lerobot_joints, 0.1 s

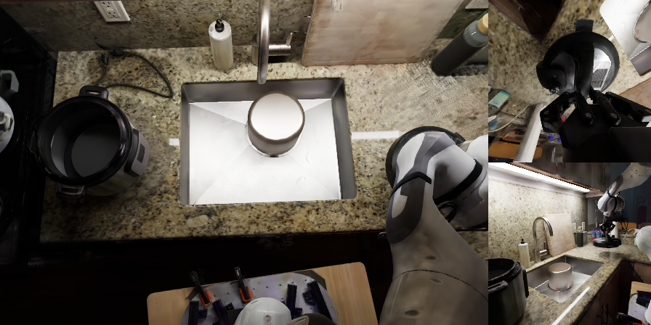R joints 78 -4 -133 -122 -3 141 3, 356 -511 189, 17 -23 -96, 82 57 1, 23. Camera 242 4 989, 23 -4 -97, -15 -99 0
{"j1.pos": 78.2, "j2.pos": -4.0, "j3.pos": -133.1, "j4.pos": -121.6, "j5.pos": -2.8, "j6.pos": 141.2, "j7.pos": 3.2, "grip.pos": 26}

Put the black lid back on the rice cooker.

{"j1.pos": 77.9, "j2.pos": -2.7, "j3.pos": -132.9, "j4.pos": -121.9, "j5.pos": -2.1, "j6.pos": 140.8, "j7.pos": 2.7, "grip.pos": 0}
